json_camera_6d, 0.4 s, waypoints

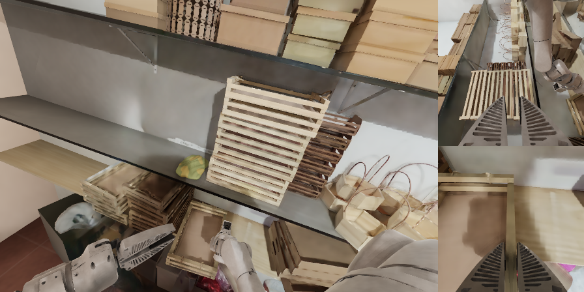R 4 498 912, -6 44 90, 97 25 -6, 23. L -125 215 430, 78 -19 60, -18 84 50, 28. Base. Head -29 31. Camera 925, 20 -86 -46
{"right": {"position": [0.004, 0.498, 0.912], "rotation": [0.251, -0.864, 0.437, 0.966, 0.251, -0.059], "gripper": 0.023}, "left": {"position": [-0.125, 0.215, 0.430], "rotation": [0.605, 0.499, -0.621, -0.179, 0.844, 0.505], "gripper": 0.028}, "base": [0.000, 0.000, 0.000], "head": [-0.505, 0.541]}

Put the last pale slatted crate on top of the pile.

{"right": {"position": [0.055, 0.488, 0.788], "rotation": [-0.103, -0.916, 0.387, 0.939, 0.039, 0.343], "gripper": 0.000}, "left": {"position": [-0.140, 0.334, 0.459], "rotation": [0.571, 0.495, -0.655, -0.174, 0.853, 0.493], "gripper": 0.027}, "base": [0.000, 0.000, 0.000], "head": [-0.505, 0.541]}
